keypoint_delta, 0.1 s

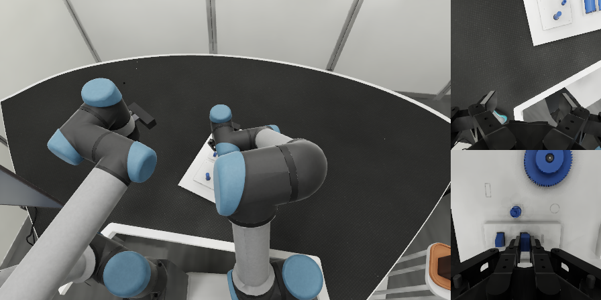R -28 1009 582, 0 100 0, 89 0 -45, 11. L -286 724 417, 0 100 0, 74 0 -68, 85. Camera 1051, -1 86 52, 100 2 0

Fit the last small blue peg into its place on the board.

R500502500488500506512500494 L500500500
